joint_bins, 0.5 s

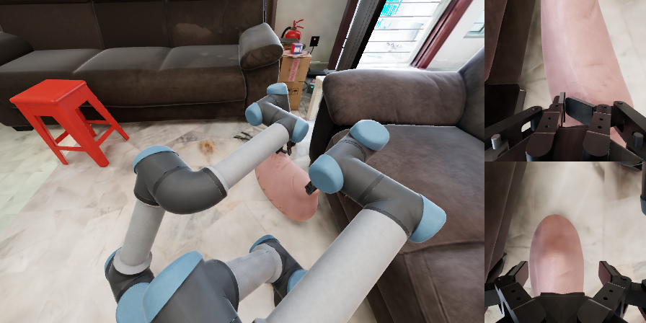R joints -235 -127 115 -83 -80 103, 287 -349 369, 18 4 -98, -38 92 -3, 85. L joints -230 -53 51 -91 -110 119, 522 -302 320, -23 -26 -94, -20 96 -21, 3. Camera -70 -55 914, 68 -4 -74, -7 -100 -1

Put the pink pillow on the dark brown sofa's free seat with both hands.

128 128 128 128 128 128 255 129 125 132 129 129 128 54
